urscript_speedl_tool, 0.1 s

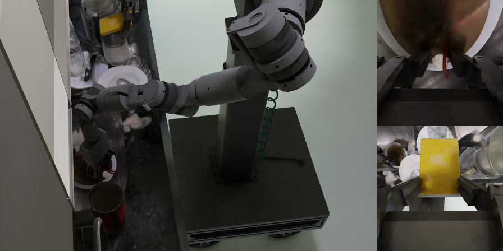R -215 1063 1226, -25 97 -5, -16 1 99, 64. L -295 1406 840, 2 100 3, 50 -4 86, 41. Base. Camera 1429, 0 81 59, 100 0 0

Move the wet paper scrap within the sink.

speedl(in_tool([0.000, 0.000, 0.000, 0.00, 0.00, 0.00]), a=5) # right
rq_move(48) # right
speedl(in_tool([0.027, 0.007, -0.021, -0.10, 0.05, 0.04]), a=5) # left
rq_move(164) # left
set_base([0.000, 0.000, 0.00])
